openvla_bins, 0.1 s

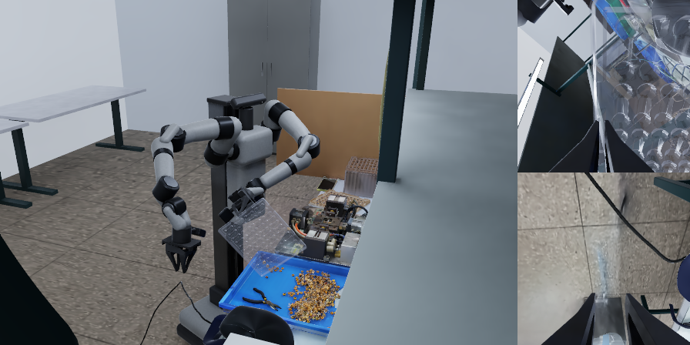R -236 291 1385, -6 97 22, 91 14 -40, 24. L -61 137 1490, -13 39 -91, 65 73 22, 4. Base. Camera 881, 0 -94 -34

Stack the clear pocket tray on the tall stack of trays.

128 128 128 128 128 128 72 128 127 133 121 127 130 0 128 128 128
